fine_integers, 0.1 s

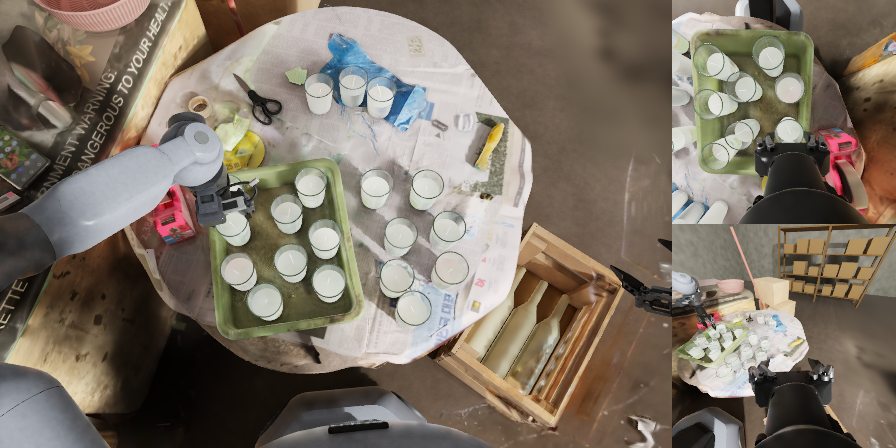R 306 -459 321, 77 28 -58, 37 -93 4, 90. L 513 201 85, 0 0 -100, -12 99 0, 67. Camera 130 19 1038, 35 -3 -94, -10 -100 0
30566,-45920,32100,-26260,-5291,-13673,8980,51265,20110,8512,1946,-31325,29,6690

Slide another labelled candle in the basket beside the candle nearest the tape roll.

30566,-45920,32100,-26260,-5291,-13673,8980,51363,20230,8194,2064,-31322,-106,8190
